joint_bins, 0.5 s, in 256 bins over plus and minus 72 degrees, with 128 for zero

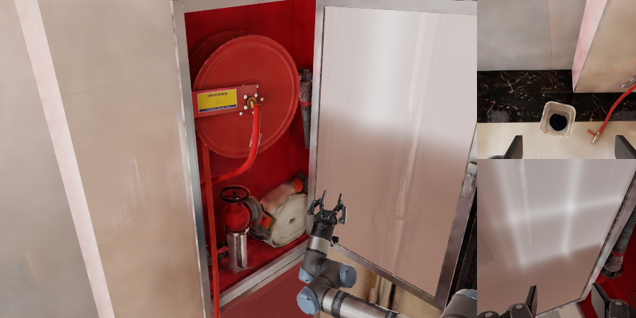R joints -84 -78 -113 -95 -44 -71, 480 -565 1292, 28 -69 67, 94 34 -4, 56. L joints -45 -52 -112 -87 71 43, 366 344 1039, 45 -1 -89, -2 -100 0, 87. Camera -286 477 2069, 70 -56 -44, -64 -77 -4

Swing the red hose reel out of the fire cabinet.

115 113 148 108 74 99 162 128 128 128 128 128 128 255
